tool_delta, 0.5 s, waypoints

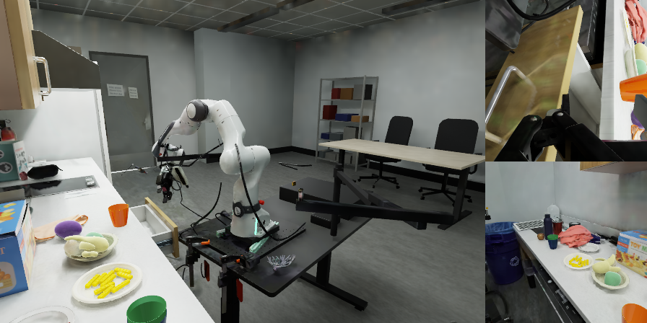R -411 484 1346, 6 37 -93, -26 -89 -38, 67. Camera 707, 0 22 98, 100 0 0

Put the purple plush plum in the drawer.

R421666591552527469521
